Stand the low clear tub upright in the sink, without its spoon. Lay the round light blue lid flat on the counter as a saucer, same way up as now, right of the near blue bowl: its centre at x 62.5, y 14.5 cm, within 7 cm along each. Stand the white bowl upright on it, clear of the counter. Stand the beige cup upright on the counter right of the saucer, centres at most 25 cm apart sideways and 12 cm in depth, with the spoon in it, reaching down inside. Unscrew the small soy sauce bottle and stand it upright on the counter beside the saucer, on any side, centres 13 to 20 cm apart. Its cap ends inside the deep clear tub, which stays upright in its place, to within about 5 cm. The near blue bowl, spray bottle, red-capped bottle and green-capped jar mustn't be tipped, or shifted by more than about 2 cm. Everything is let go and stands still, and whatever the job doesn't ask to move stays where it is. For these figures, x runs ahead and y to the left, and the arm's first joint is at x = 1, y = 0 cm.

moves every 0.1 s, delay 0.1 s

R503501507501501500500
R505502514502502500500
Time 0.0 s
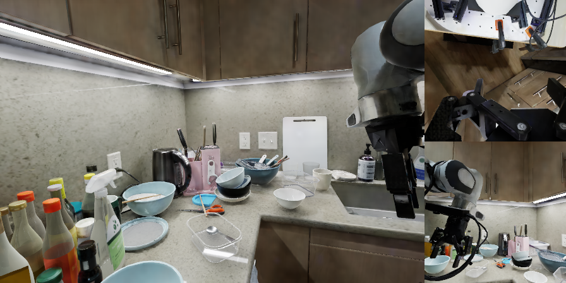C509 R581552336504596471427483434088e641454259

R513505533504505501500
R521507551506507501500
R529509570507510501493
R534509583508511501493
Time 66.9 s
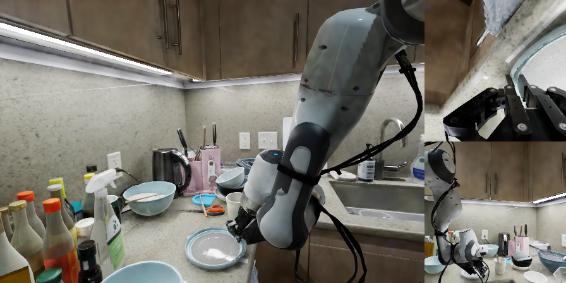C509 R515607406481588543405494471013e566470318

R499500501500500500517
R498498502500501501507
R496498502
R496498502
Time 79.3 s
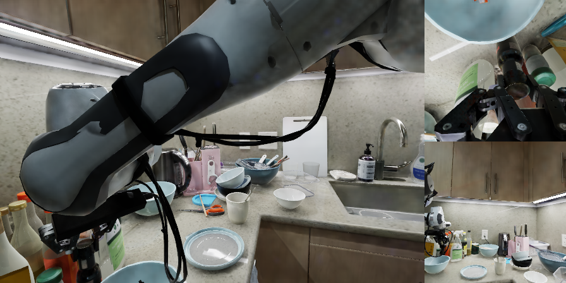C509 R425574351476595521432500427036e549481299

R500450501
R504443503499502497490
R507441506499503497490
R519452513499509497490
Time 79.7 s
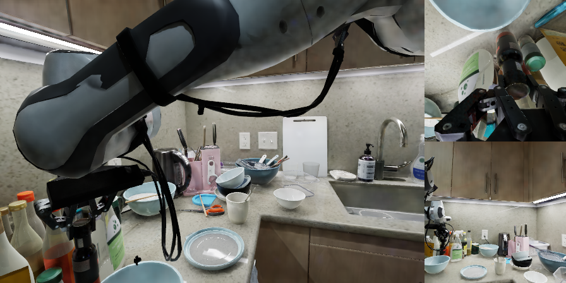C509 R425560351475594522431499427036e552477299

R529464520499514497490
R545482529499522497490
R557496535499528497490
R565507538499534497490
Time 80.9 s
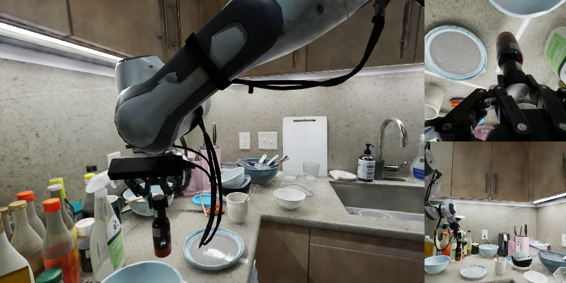C509 R460563377497595530401500490036e561467300

R494533501
R492524501
R492518500
R492513500
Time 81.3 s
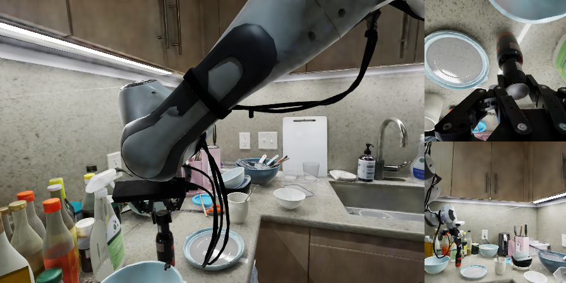C509 R461573378498595531400501491036e559469300

R492511499
R492509499
R492508499
R492506499
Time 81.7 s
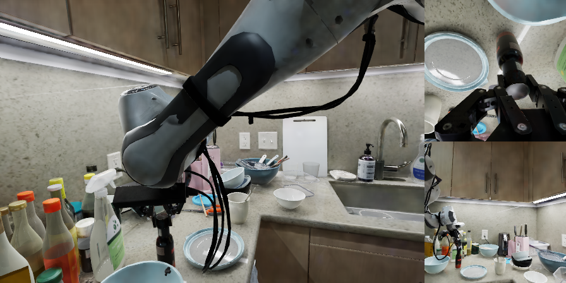C509 R461575378498595532400501491036e558470300

R492505500
R492505500
R492505500
R492504500
R493503501
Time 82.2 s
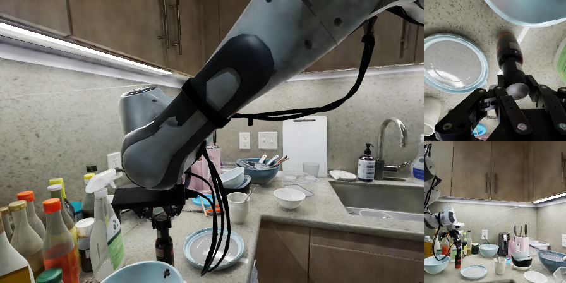C509 R460576377498595531400500491036e558471300

R495502501
R496502502
R498502502
R500502501
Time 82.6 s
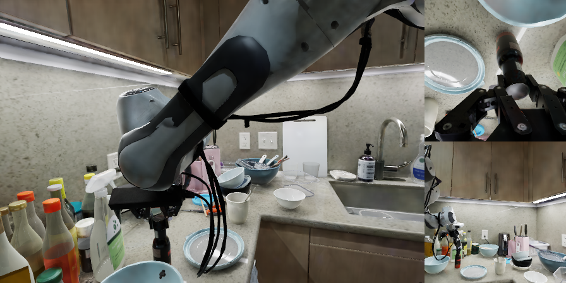C509 R458576377497595531400499491036e557471300

R502502501
R503502500
R503502499
R503502499
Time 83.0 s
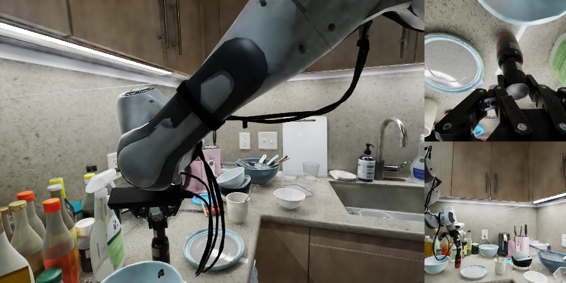C509 R458576378496595531400499491036e557472301

R503502499
R503502499
R503502499
R503502499
R503502499
R503502499
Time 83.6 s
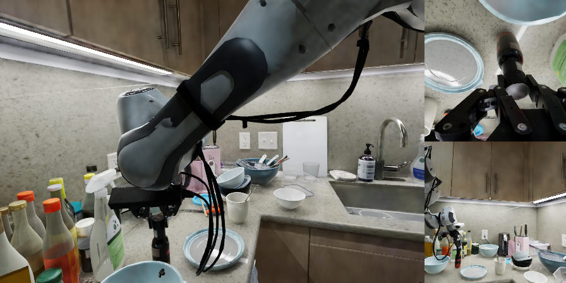C509 R458576378497595531400499491036e557472301

R502504499500499499490
R502505499
R502508499500491499490
R502510499500484499490
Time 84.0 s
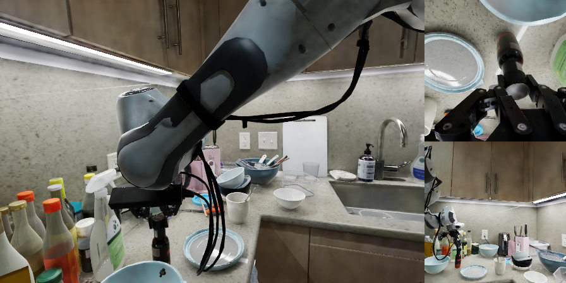C509 R458576378497595531401500489036e557472301

R502510499500473500490
R503511498500465501490
R505511497500459502490
R507511495500456502490
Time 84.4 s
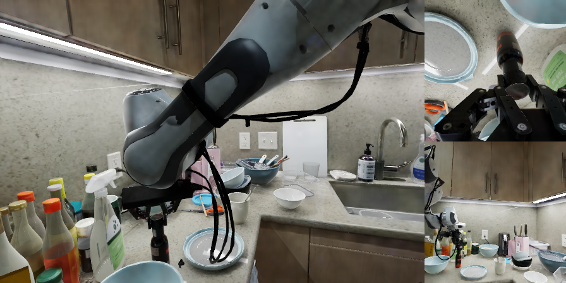C509 R457576379490595529407501464036e558471304

R508511493500455501490
R508511491500454501490
R508511491500454501490
R508511491500454501490
